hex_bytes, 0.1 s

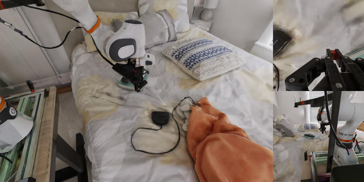R 3 494 507, 4 100 -4, -67 6 74, 15. Camera 590, 0 71 71, 100 1 0

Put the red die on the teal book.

7198BE7F27D28546A2FEA
